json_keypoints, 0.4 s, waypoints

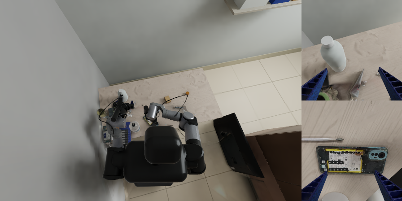R 301 10 54, 1 0 -100, -71 -70 0, 92. L 441 224 235, 82 -12 -57, -13 -99 1, 103. Camera 65 31 1279, 33 -2 -94, -2 -100 1
{"right": {"points": [300.7, 10.6, 174.4, 341.4, 49.9, 54.6, 261.6, -29.0, 54.2]}, "left": {"points": [342.7, 237.9, 303.0, 432.5, 163.0, 235.8, 448.8, 285.3, 234.5]}}

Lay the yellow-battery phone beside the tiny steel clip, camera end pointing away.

{"right": {"points": [300.3, 9.9, 174.2, 355.8, 4.7, 54.3, 245.1, 14.8, 54.1]}}
